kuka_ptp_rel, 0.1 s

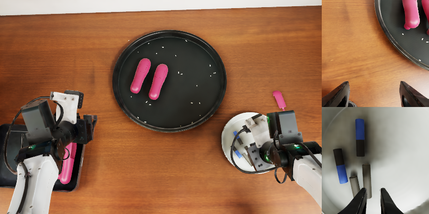R joints 7 76 32 -30 -5 -16, 246 -203 47, 29 12 -95, 41 -91 1, 15. L joints 17 75 36 -14 23 15, 323 270 114, 63 -24 -73, -17 -97 17, 52. Camera 29 37 925, 37 3 -93, 0 -100 -3

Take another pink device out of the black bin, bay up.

R: GRIP(16.1)
L: PTP_REL {A1 7.47, A2 2.30, A3 2.60, A4 -6.15, A5 2.24, A6 6.83}
L: GRIP(49.1)
